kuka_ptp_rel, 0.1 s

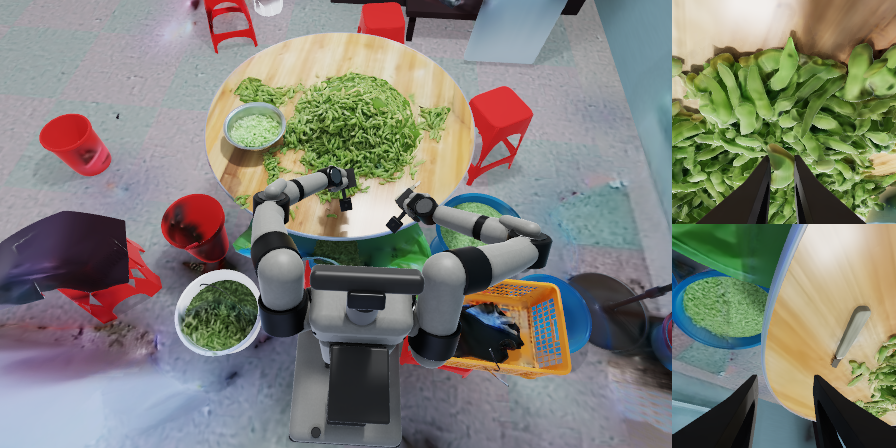R joints -54 53 -79 -107 -51 17 -62, 455 -195 116, 35 -23 -91, 68 73 8, 35. L joints -58 12 -80 -55 -61 -10 -40, 580 67 77, 49 5 -87, -24 97 -8, 15. Camera -199 39 1219, 47 3 -88, 6 -100 0

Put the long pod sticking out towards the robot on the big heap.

R: GRIP(36.2)
L: PTP_REL {A1 0.76, A2 -1.04, A3 0.62, A4 1.23, A5 -0.48, A6 1.23, A7 -0.03}
L: GRIP(12.4)
